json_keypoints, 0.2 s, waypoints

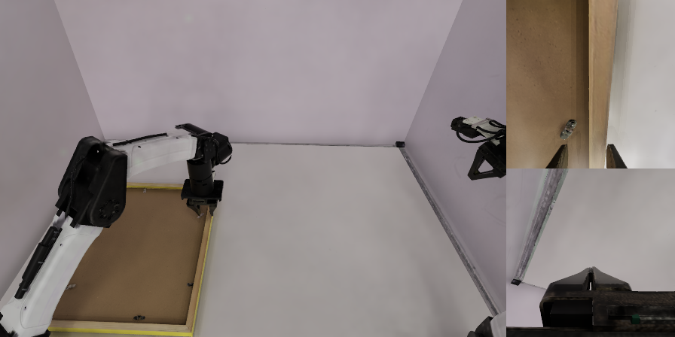R 327 -470 257, 28 17 -95, -50 87 1, 0. L 400 132 39, 1 0 -100, -2 -100 0, 32. Camera -168 3 688, 76 0 -65, 1 -100 1
{"right": {"points": [293.7, -490.6, 370.3, 331.8, -478.9, 256.7, 321.8, -461.6, 256.9]}, "left": {"points": [398.4, 132.0, 159.4, 399.0, 105.9, 39.4, 400.2, 158.2, 39.4]}}

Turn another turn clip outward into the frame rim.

{"right": {"points": [293.7, -490.6, 370.2, 331.8, -478.9, 256.6, 321.8, -461.6, 256.8]}, "left": {"points": [398.1, 123.8, 143.5, 395.8, 111.3, 23.3, 396.4, 140.6, 23.8]}}
